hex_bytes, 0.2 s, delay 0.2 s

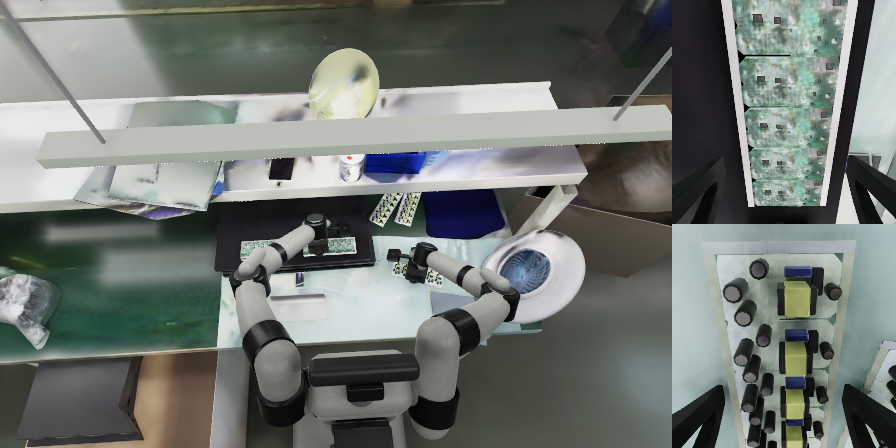R 276 1310 557, 1 100 0, 28 -1 96, 73. L -66 1229 628, 1 100 -1, 7 -1 -100, 79. Camera 1323, 0 87 50, 100 0 0

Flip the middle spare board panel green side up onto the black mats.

7F98087E28008008002BE8008008008008008001D7
